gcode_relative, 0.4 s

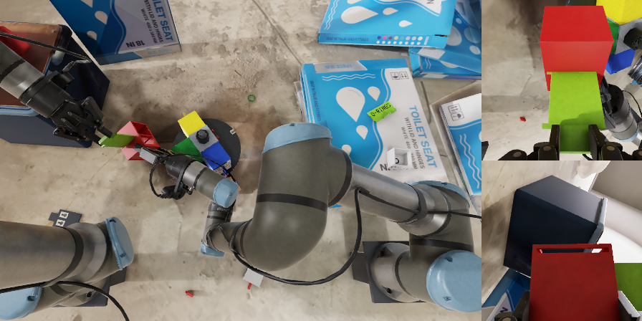R 362 293 247, 49 86 -12, -31 30 90, 73. L 348 364 355, -36 -59 -73, 46 -79 41, 30. Camera 75 7 945, 33 -1 -94, -1 -100 1

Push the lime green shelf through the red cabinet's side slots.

T1 G91 G1 X0.0 Y0.0 Z0.0 A0.0 B0.0 C0.0 S32.2
T2 G91 G1 X4.3 Y-4.0 Z-12.8 A0.0 B0.0 C0.0 S0.0
